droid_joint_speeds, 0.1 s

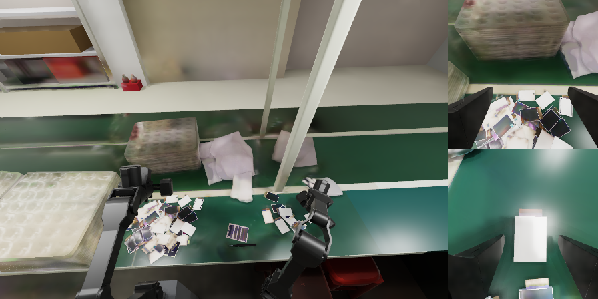R joints -37 107 68 -32 12 29, 302 -493 39, 14 -37 -92, -93 -37 1, 61. L joints 1 70 74 -45 -1 1, 352 232 280, 76 4 -65, 3 -100 -2, 86. Camera -62 -54 881, 70 -1 -71, -4 -100 -2

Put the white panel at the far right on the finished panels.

[0.01, 0.04, -0.16, 0.21, 0.01, -0.01, 0.32, 0.00, 0.00, 0.00, 0.00, 0.00, 0.00, 0.00]
